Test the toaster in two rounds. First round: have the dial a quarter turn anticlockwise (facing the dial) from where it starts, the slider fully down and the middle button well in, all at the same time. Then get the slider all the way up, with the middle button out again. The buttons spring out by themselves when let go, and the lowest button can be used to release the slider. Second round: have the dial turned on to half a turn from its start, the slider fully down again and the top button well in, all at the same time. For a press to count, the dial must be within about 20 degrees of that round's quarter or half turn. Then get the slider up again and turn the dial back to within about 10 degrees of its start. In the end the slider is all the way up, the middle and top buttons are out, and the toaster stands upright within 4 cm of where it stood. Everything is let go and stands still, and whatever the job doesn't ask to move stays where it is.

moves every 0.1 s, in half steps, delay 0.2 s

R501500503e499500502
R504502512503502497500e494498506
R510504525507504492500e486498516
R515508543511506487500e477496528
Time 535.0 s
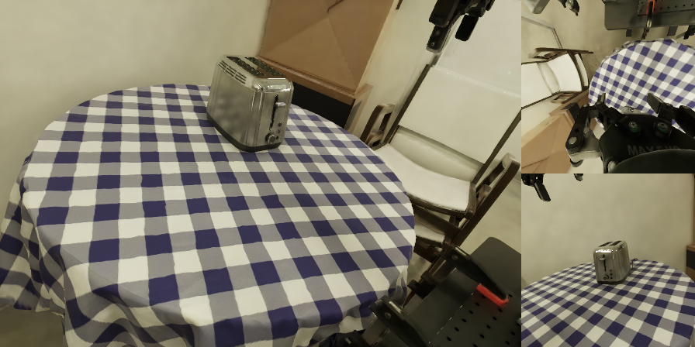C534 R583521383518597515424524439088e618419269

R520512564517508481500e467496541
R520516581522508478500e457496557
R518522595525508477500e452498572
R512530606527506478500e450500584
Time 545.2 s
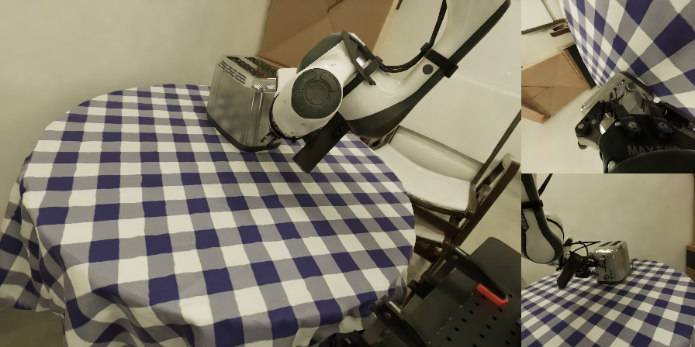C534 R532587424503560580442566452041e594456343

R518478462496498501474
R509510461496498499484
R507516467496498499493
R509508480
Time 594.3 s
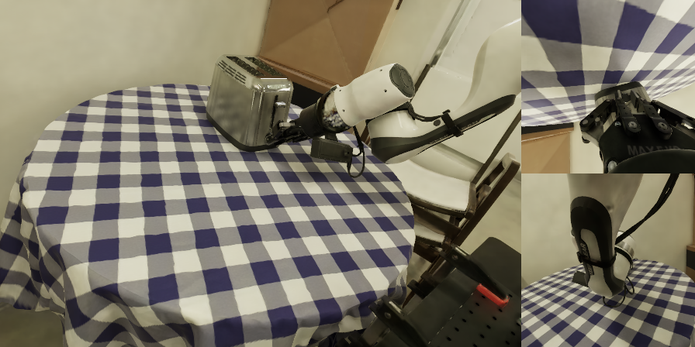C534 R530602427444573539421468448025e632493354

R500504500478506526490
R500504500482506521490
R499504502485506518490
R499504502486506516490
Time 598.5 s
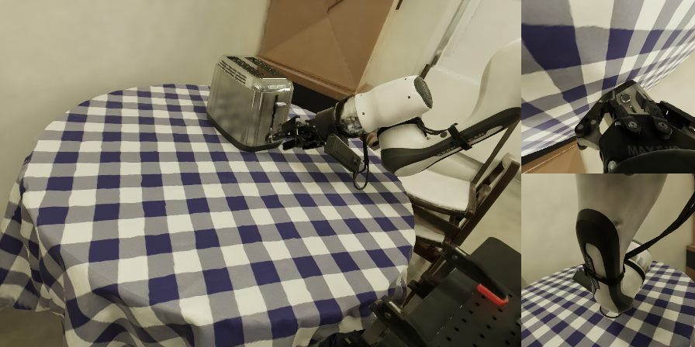C534 R533600424435569533425450457048e636495353

R510484484531490454500
R510484482532490452500
R512484483532488450500
R510484484532488450500
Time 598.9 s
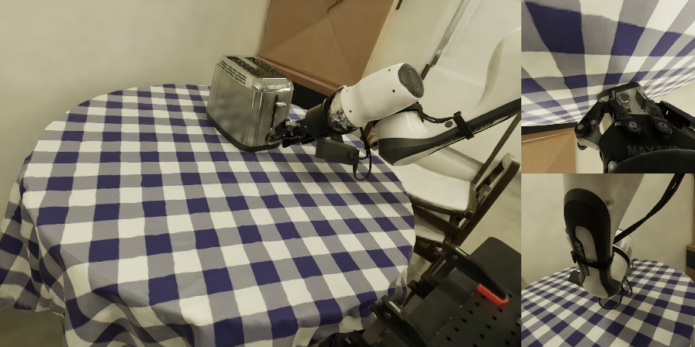C534 R533600424449575542418473449048e637490352

R509486486532488450500
R506486487533488448500
R506486489533488448500
R506486487533488448500
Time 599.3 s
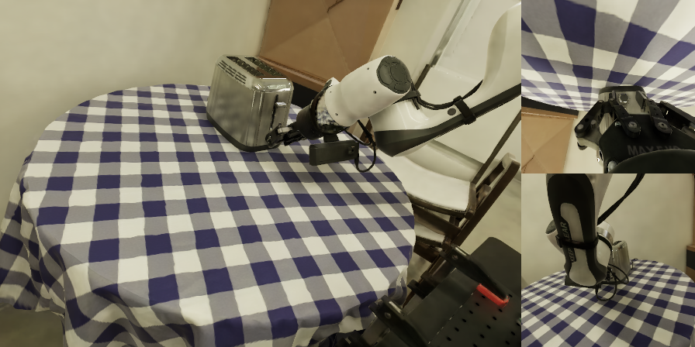C534 R533600423465577553416500445048e633482352

R510488489533488448500
R512490489533488448500
R512492489531488447500
R510492489531488447500
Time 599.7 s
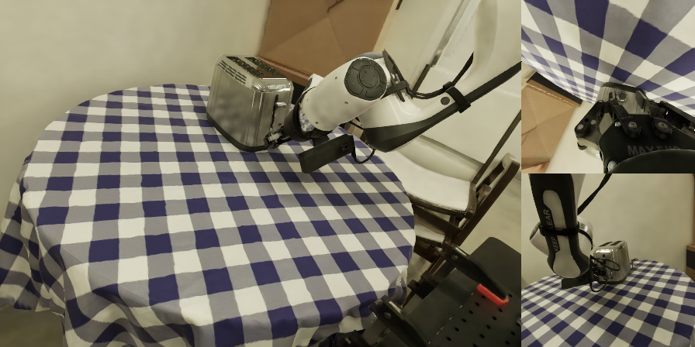C534 R532600423482574565421528445048e623475352

R510494489529488447500
R510496489529488447500
R511498487527490446500
R511500487526490450500
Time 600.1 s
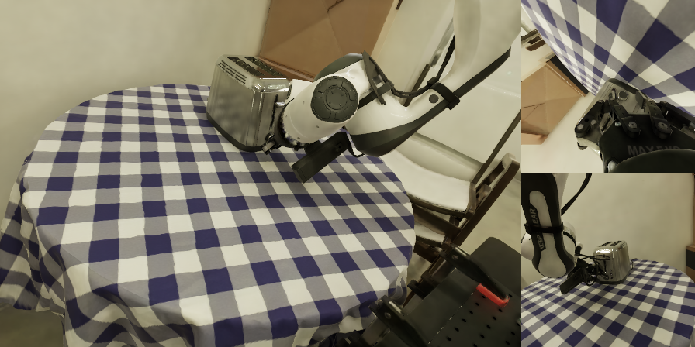C534 R532599423496564576432554450048e612472352

R511500487523492453500
R506502489516494461500
R502504494509496467500
R501508496503496473500
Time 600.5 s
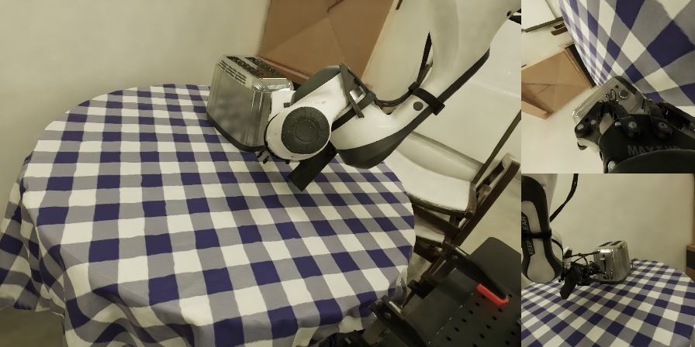C534 R532598423505551586447574459048e602472352

R505512498498498480500
R510516497495500485500
R510518495494502487500
R511518493493502489500
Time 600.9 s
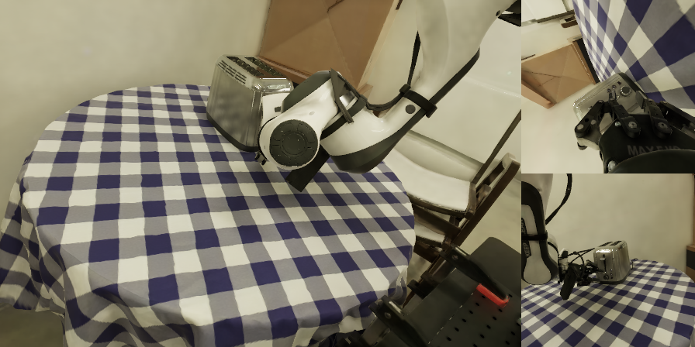C534 R530597424507546589454580462048e598472352

R509518493493502489500
R507516492493502489500
R502514494494500494500
R499510497
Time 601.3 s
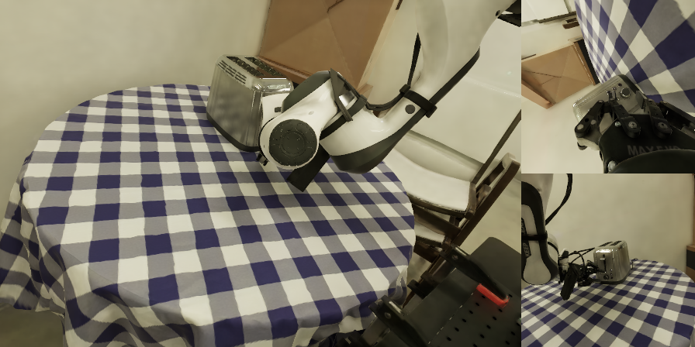C534 R532597423509546588456581462048e598472352

R498508499
R500506500
hold
hold
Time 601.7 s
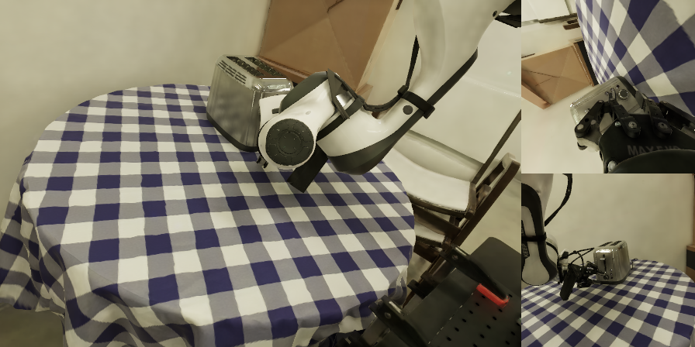C534 R532598423510547587458582460048e597473352

hold
hold
hold
hold
hold
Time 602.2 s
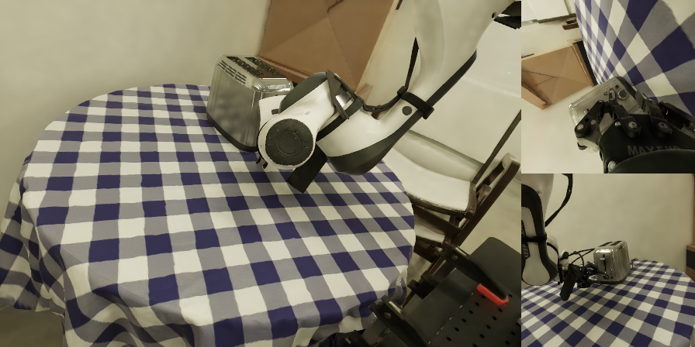C534 R532599423510548587458582460048e597473352

hold
R500500506
R500502513
R498506523
R498510529
R497512527
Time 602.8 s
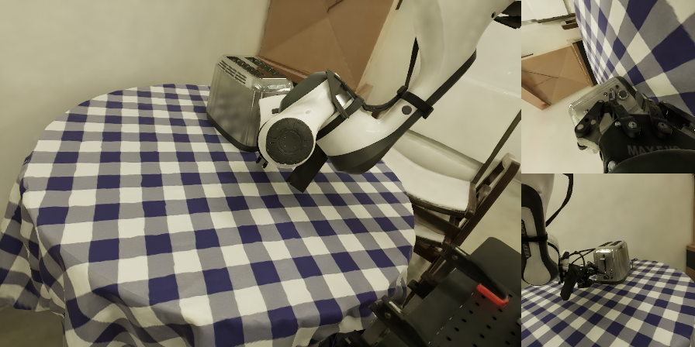C534 R532599424510548587458581460048e597473352

R494514523
R495514515
R492512510
R494510506
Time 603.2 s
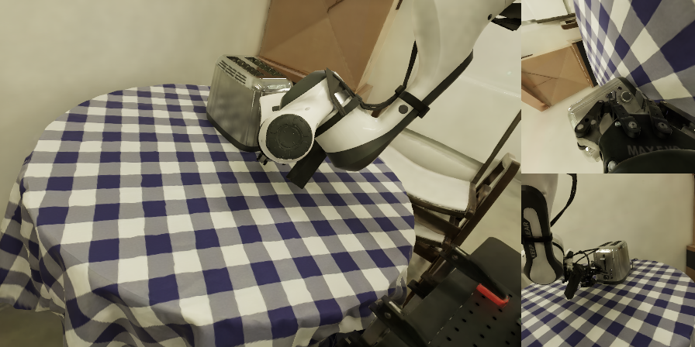C534 R532600427510549587457581460048e597474352

R492506504
R492504504
R493504502
R493504502
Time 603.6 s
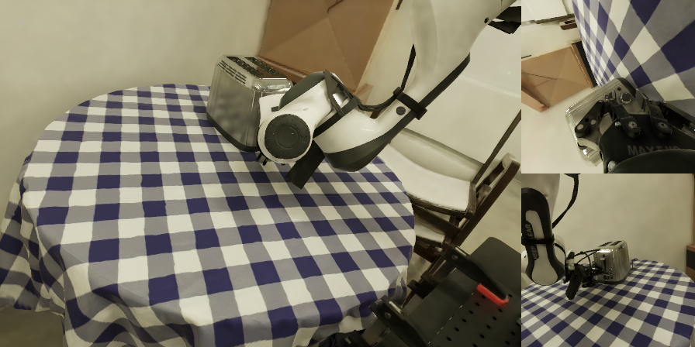C534 R532601428511549587457581460048e597475353

R493504502
R493504502503498499460
R495506502503498499460
R497506503503500499460
R499504502503500499464
